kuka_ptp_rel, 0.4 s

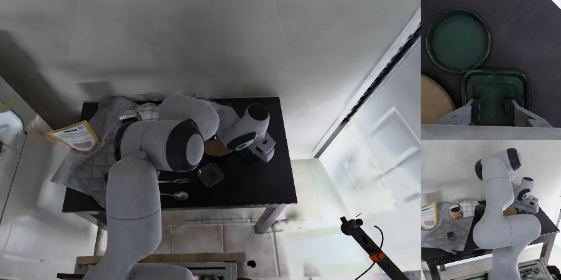R joints 0 53 -30 -106 46 146 28, 520 -320 17, 1 0 -100, -69 -72 0, 30. Camera 1 -162 1105, 46 0 -89, 0 -100 0

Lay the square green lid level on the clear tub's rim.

PTP_REL {A1 0.55, A2 -1.61, A3 -1.23, A4 -4.67, A5 3.42, A6 1.33, A7 1.90}
GRIP(30.8)
